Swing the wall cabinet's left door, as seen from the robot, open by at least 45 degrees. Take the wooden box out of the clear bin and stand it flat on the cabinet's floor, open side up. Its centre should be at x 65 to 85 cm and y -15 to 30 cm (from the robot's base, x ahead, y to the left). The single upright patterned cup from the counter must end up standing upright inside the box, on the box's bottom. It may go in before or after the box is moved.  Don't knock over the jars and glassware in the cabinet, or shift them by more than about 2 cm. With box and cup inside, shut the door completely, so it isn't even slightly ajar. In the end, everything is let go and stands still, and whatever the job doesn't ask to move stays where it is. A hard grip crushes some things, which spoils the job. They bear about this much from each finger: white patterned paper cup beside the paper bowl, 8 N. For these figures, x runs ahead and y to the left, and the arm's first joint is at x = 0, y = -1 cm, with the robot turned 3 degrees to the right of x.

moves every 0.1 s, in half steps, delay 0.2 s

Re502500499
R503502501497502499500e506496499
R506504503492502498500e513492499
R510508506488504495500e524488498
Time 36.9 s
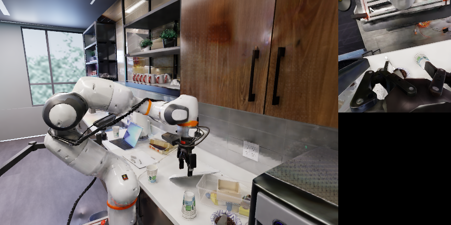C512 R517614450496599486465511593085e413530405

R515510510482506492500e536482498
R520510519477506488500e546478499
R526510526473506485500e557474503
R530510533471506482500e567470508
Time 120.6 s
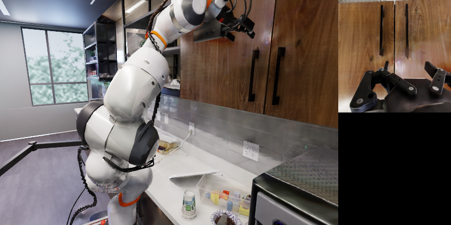C512 R571470445577546544450500587085e466538370

R502494503
R502494503
R502494503
R503496501
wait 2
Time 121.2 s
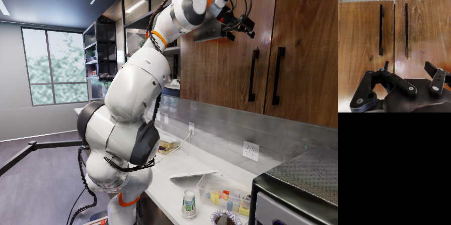C512 R571470446577545545450500586085e467538371

hold
hold
hold
hold
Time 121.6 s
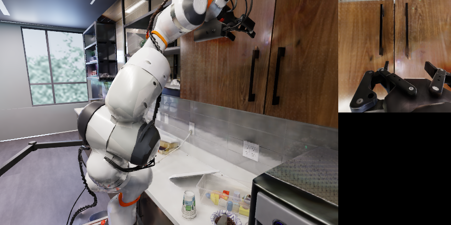C512 R571470445577545545450500587085e467538371

hold
hold
hold
hold
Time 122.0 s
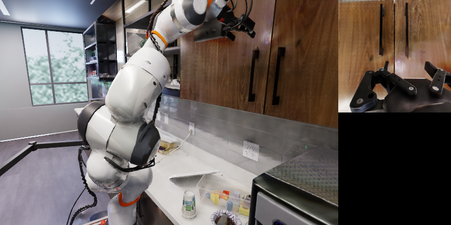C512 R571470445577545545450500587085e467538371

done
